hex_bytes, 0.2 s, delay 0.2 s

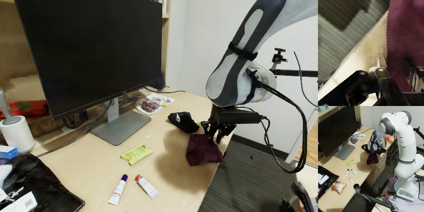R 245 402 497, 1 100 0, -100 1 -9, 27. Camera 421, 2 46 89, 100 -5 0

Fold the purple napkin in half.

80080080E800800800FFF
